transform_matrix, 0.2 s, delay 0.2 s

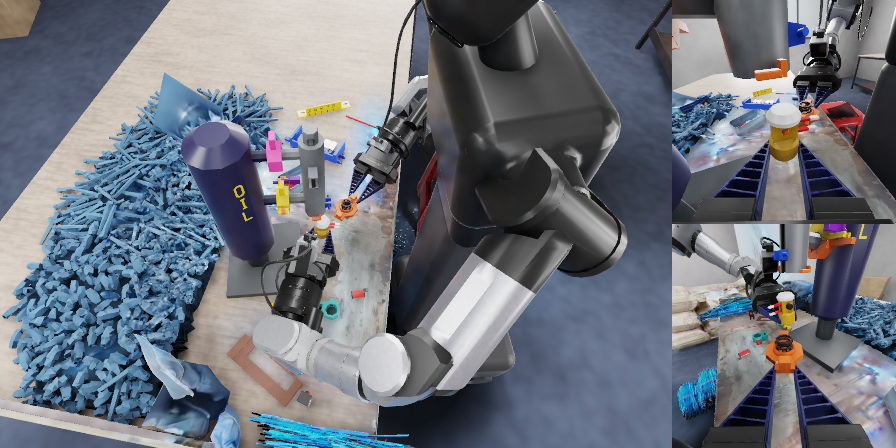R 203 -88 123, 59 78 -18, 80 -60 0, 24. L 288 15 134, -28 -96 -10, -96 28 -6, 34. Camera 278 469 887, -3 -53 -85, -100 5 0
right matrix: 0.108 0.798 0.593 0.203 0.147 -0.603 0.784 -0.088 0.983 0.003 -0.182 0.123; gripper: 0.024
left matrix: -0.084 -0.957 -0.278 0.288 -0.081 0.285 -0.955 0.015 0.993 -0.057 -0.101 0.134; gripper: 0.034

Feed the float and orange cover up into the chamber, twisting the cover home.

right matrix: 0.111 0.785 0.610 0.225 0.144 -0.620 0.771 -0.075 0.983 0.003 -0.182 0.145; gripper: 0.000
left matrix: -0.033 -0.967 -0.251 0.296 -0.120 0.253 -0.960 0.007 0.992 -0.002 -0.124 0.151; gripper: 0.000
